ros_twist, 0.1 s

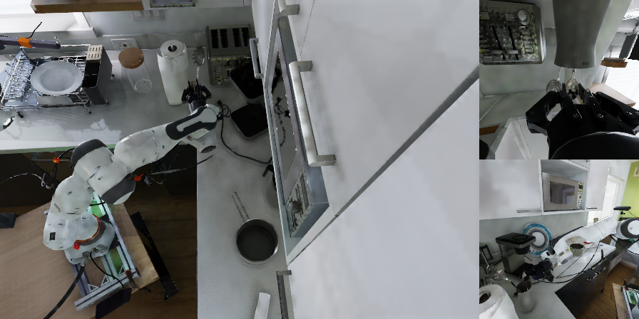R 687 301 219, 29 95 8, -96 29 1, 33. Camera 358 -620 1315, 25 39 -89, 85 -52 1

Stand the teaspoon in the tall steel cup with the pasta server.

twist: {linear: {x: -0.002, y: -0.002, z: -0.067}, angular: {x: 0.00, y: 0.00, z: 0.00}}
gripper: {position: 0.000}
